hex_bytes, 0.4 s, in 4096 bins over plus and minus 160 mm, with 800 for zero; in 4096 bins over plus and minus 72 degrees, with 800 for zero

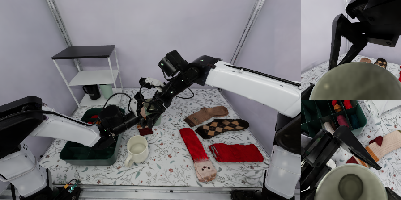R 8 338 377, -59 78 19, 34 3 94, 84. L 5 361 381, 82 -11 56, 56 2 -83, 94. Camera 580, -1 64 77, 100 1 0

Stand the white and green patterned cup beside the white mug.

7FD7E48098017FB7FF8B27B97F566F8197C77F0000
